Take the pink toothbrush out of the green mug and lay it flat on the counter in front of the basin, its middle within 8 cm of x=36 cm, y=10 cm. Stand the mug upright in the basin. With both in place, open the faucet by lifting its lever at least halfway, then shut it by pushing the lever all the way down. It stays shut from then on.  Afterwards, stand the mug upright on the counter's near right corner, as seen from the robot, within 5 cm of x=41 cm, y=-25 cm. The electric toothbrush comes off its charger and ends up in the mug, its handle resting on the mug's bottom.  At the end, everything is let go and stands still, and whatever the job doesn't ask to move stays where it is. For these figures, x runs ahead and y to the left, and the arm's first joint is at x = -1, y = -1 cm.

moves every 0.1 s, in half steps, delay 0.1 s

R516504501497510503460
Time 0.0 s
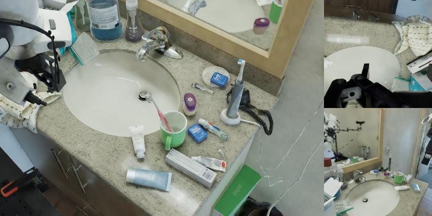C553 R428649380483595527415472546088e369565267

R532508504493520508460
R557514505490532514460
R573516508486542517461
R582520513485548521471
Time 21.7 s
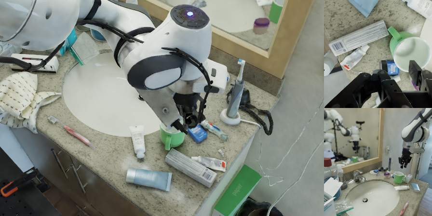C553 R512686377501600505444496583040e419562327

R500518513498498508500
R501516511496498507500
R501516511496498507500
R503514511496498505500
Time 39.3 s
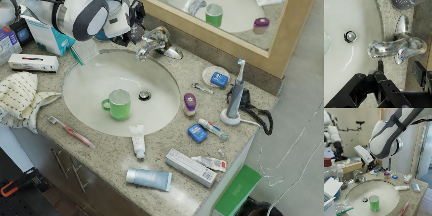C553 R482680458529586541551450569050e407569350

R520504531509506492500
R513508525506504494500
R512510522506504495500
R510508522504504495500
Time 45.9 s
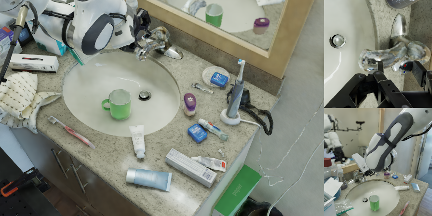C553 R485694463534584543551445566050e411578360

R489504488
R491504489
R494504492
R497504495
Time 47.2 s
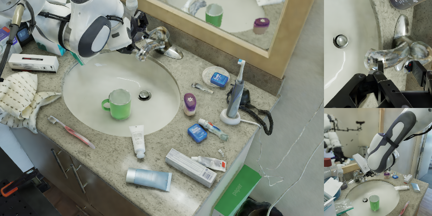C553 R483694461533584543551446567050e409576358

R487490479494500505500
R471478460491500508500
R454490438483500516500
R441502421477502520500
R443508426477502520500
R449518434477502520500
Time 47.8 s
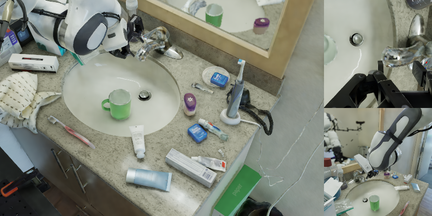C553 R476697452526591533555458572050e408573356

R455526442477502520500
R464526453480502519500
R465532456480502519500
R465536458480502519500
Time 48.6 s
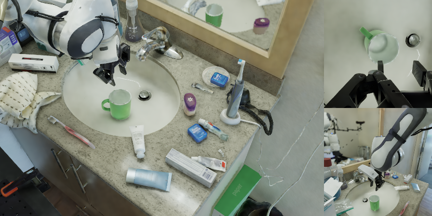C553 R462711433506600506561491578050e407572355

R492528493488500513500
R502514507496500507500
R506510514496500505500
R506506514498500506500
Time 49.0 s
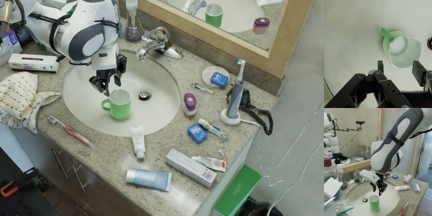C553 R459717428501600499562500579050e408574356

R506506514498500506500
R508506515498502506500
R510504516498502506500
R509504517499500504500
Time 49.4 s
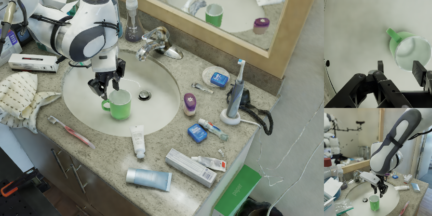C553 R457719426498600495562505578050e408575357

R509504519499500504500
R511502520
R512498522
R515496526
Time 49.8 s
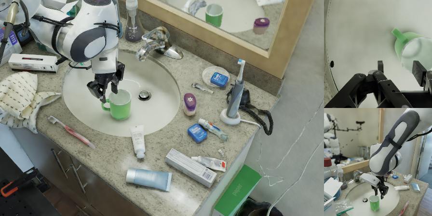C553 R456721425496600492562508578050e408576358

R517492526
R516490528
R516490528
R516490528
R516492524
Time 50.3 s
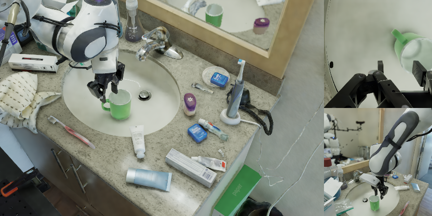C553 R456720426496600493562508578050e409576358

R512496514
R506500506
hold
hold
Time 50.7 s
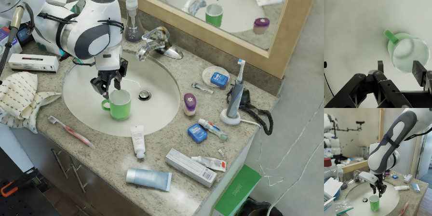C553 R458719428496600495562507578050e410577358

hold
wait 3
R501524496
R500546494
R500562494
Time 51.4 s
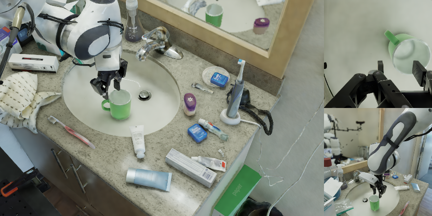C553 R457721428495600494562508578050e411578359

R502554499
R503550503
R505540506
R504534507
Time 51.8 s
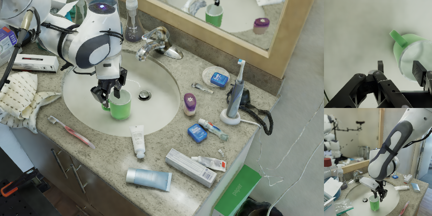C553 R457729426496600492561509578050e412581362

R503530509
R503528509
R503526509
R503526509
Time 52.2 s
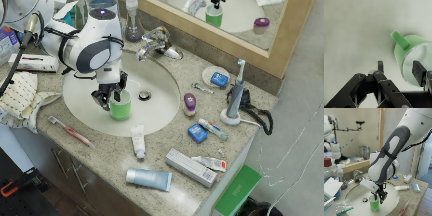C553 R457733426496600492561509578050e412583364

R503526509
R503522509
R503516509
R503510509
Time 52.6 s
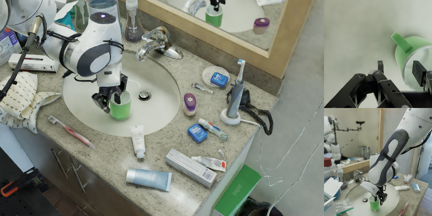C553 R457735426496600492561509578050e413585365

R505506510
R503504509
R505504506
R501504502
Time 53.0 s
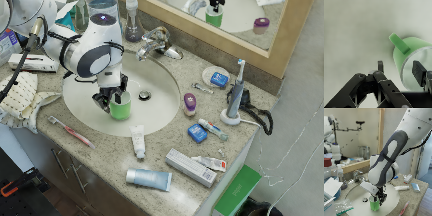C553 R457736427496600494562507578050e413585365

hold
hold
hold
hold
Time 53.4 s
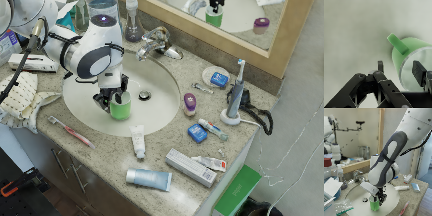C553 R457736427496600495562507578050e413586366

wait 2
R501498498499500502460
R501498498499500502460
R501498498499500502460
R498498499499500502463
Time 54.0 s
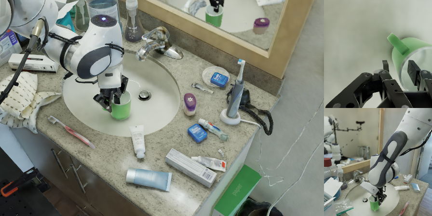C553 R457736427496600495562507578026e414586366

R498498499499500502473
R498498499500500500483
R498498499500500500493
R498498499500500500494
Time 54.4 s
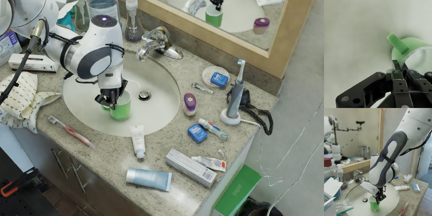C553 R457736427496600495562507578006e413584364

R498498499500500500494
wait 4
R499466498
R501432498
R504388489500508500494
R506352475501514498494
R513334450500526494494
R513332431500534492494
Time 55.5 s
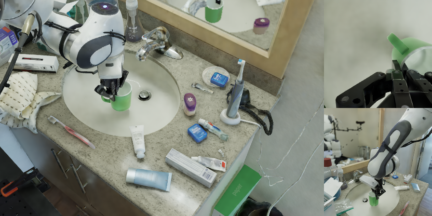C553 R460721428495600498565505576006e411577358

R510352421501538490494
R506372420501540490494
R498418437500530494494
R493454454499520496494
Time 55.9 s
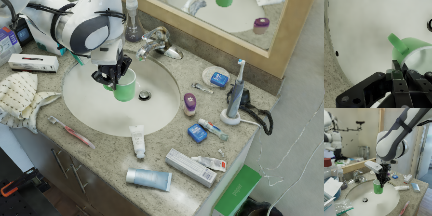C553 R463701420499600500577501564006e407566346

R492482470497512497494
R496496480495508496494
R500498487495506494494
R503496490495504494494
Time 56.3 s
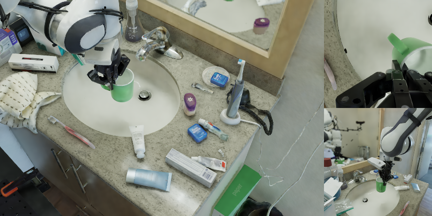C553 R461699417498600500579501562006e406563341

R504494493497504495494
R504494495
R503494497
R501496498
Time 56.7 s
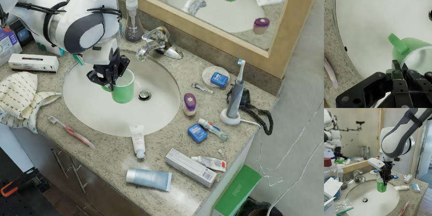C553 R462699417500600499580500560006e405563341

hold
hold
hold
hold
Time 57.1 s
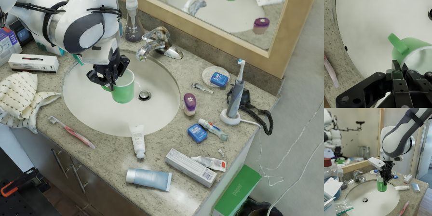C553 R462698416500600499580500560006e405562340

hold
R510484480
R519466458502502501494
R528452435
R531446420502504501494
R529444413
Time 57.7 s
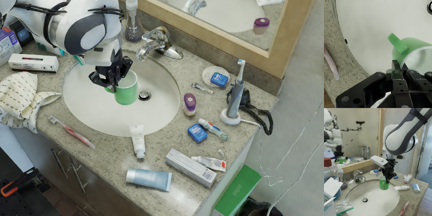C553 R466694410502600499581499559006e405560335

R528456408501502502494
R527466406
R529476406501502502494
R531486405
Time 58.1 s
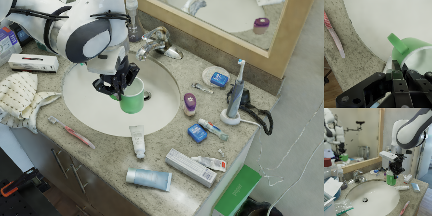C553 R471689397502600499583499556006e405557324

R533490406
R537494407502498501494
R539496407
R540496410504498499494
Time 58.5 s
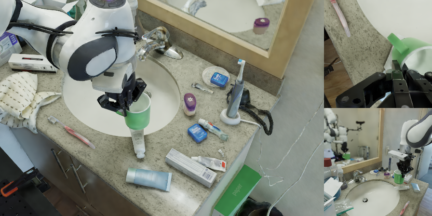C553 R475689382501600498584500554006e405555316

R542496412
R545494414505498497494
R547494414505498497494
R547494414506498495494
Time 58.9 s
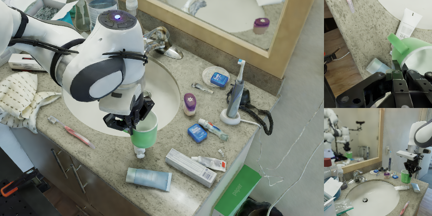C553 R480689368500600498585501552006e405555310

R550496413506498495494
R550496413506498495494
R550496413506498495494
R552494411506498495494
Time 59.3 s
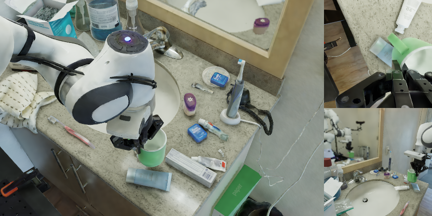C553 R486690355500600499586501551006e404554305

R552494411506498495494
R553494410504498495494
R555502410504500495494
R554510412504500495494
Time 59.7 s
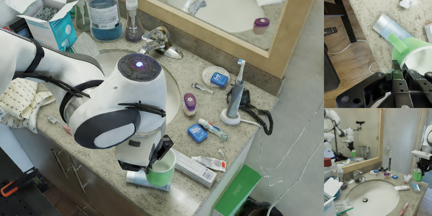C553 R491690341500600500587500549006e404554302

R551516422504500495494
R544534438504502495494
R541546454502502494494
R538554466500502494494
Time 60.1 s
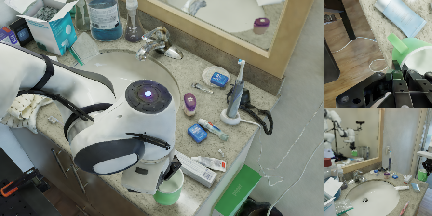C553 R494693332501600503588498547006e406555302

R535546473497500495494
R534542477497500495494
R532536483497500495494
R533530487498500493494
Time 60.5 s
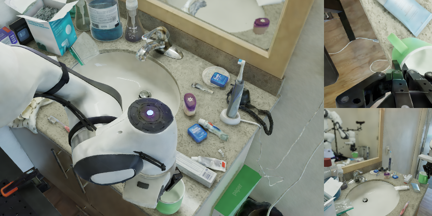C553 R495699330501600503589498545006e410556308

R531528489498498493494
R530526492498498493494
R526524496497498495494
R526524496497498495494
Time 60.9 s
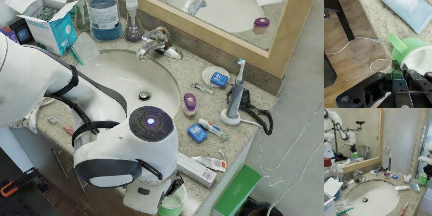C553 R496703329501600502590498544006e412557312

R526522496499498496494
R529516494500496494494
R530512492498496493494
R528508492497496495494
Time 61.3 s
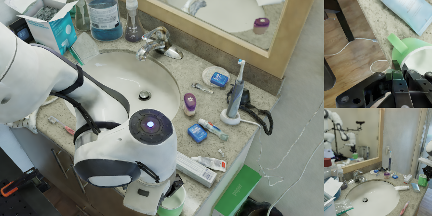C553 R496705329502600503590497544006e413557315

R526508491497496495494
R526508491
R526508491
R521508492
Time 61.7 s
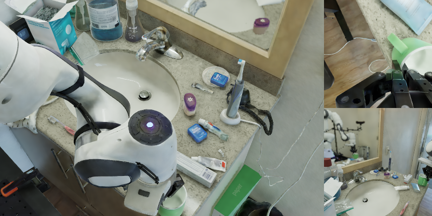C553 R497705329503600503590496544006e414557315

R517506493
R510506495
R500500500500500500494
hold
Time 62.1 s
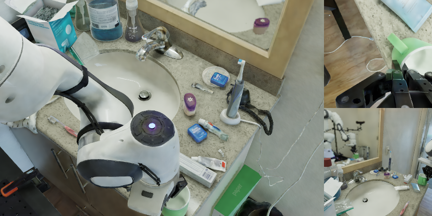C553 R498705329504600503589495545006e414558316

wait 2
R500500500500500500540
R500500500500500500540
R500500500500500500540
R499498502500500500538
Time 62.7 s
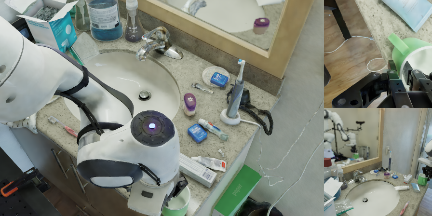C553 R498705328504600503589496545027e415558316

R501496502500500500529
R501496502500500500520
R501496502500500500510
R501496502
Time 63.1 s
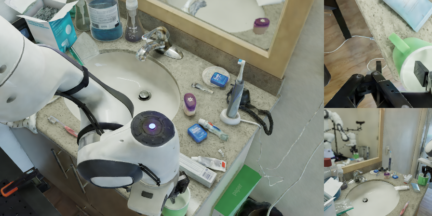C553 R498705328504600502589496545056e415558316

R501496502
R501496502
hold
hold
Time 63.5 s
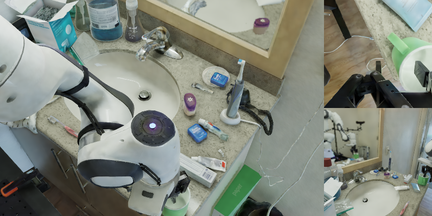C553 R499705329504600503589495545056e415558316

hold
hold
hold
R498466501504502501500
R496434501508504502500
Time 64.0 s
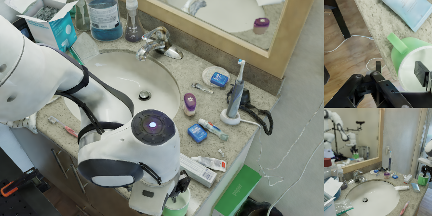C553 R499705329504600502589495546056e414558315

R511402520517508507500
R525378541526510510500
R541398558528512511500
R552428570528512511500
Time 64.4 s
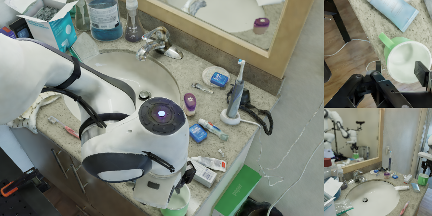C553 R503690333502600510591494542056e410556308

R556462576526512510500
R545490558516506509500
R553502554514504509500
R560504556514504509500
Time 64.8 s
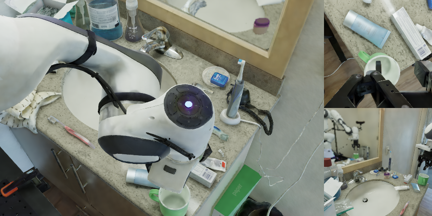C553 R508683343499597523594493535056e411556310

R569500567518504510500
R561502554515502507500
R563504555515502507500
R564504557517502507500
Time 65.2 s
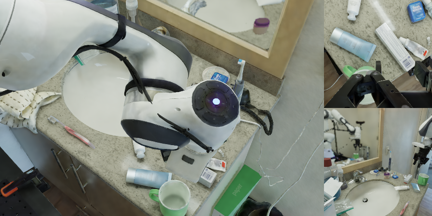C553 R516681352496595531595494531056e416559319

R569500567520504508500
R561504554517502507500
R564506557517504507500
R565506562519504508500
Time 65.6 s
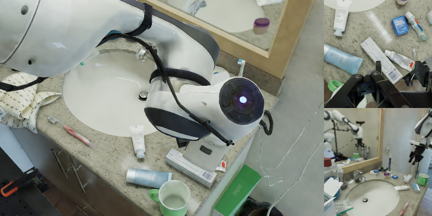C553 R524679360494592540596495527056e422563325

R571502570522504509500
R560506556519502508500
R563508559519504508500
R566508564520504508500
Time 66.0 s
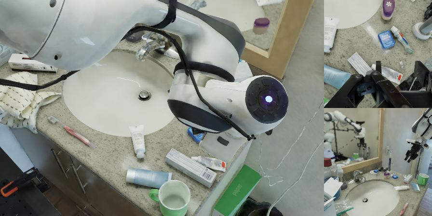C553 R531677369492587548597497523056e429568330

R571504574524506510500
R559508560519506508500
R561508561519508508500
R560508564520508510500
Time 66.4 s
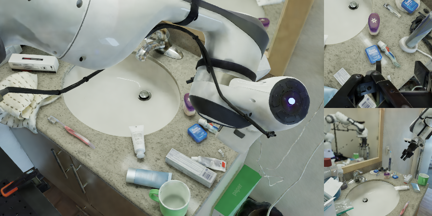C553 R539675378491582556598497521056e435573333

R560504569522508511500
R556506561520508510500
R543512543514506509500
R537514536512506508500
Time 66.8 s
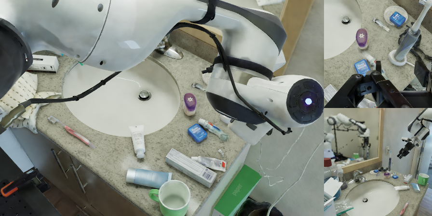C553 R546673386490577563598498518056e440578334

R531514535512506508500
R529512534512506508500
R526512531510504507500
R523514526510504507500
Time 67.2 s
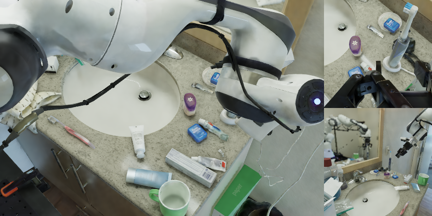C553 R550672389490575566599499516056e443582335

R521514525510504507500
R520514523510504507500
R520514523510504507500
R516516522509504505500
